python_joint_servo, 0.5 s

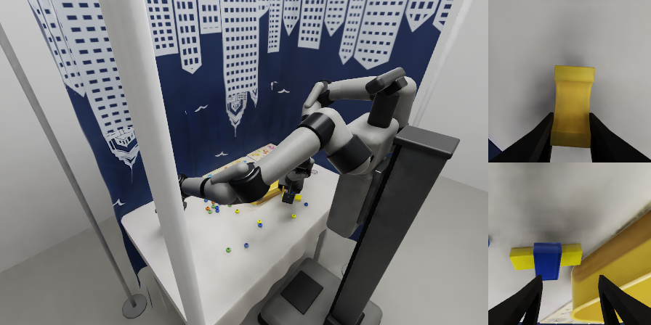R joints -82 -2 -112 -109 50 72 -2, 256 -1 74, 28 -24 -93, 86 50 12, 49. L joints -37 64 -44 -76 14 23 -44, 491 449 62, 30 -8 -95, -77 -61 -19, 30. Camera -187 735 772, 59 -60 -55, -72 -70 0
right.servo_j([-1.439, -0.035, -1.956, -1.902, 0.876, 1.251, -0.029])
right.gripper.move(0.049)
left.servo_j([-0.650, 1.109, -0.765, -1.319, 0.243, 0.397, -0.772])
left.gripper.move(0.030)

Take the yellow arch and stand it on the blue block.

right.servo_j([-1.452, -0.155, -1.943, -1.862, 0.912, 1.303, 0.062])
right.gripper.move(0.050)
left.servo_j([-0.774, 1.094, -0.885, -1.441, -0.029, 0.322, -0.895])
left.gripper.move(0.019)
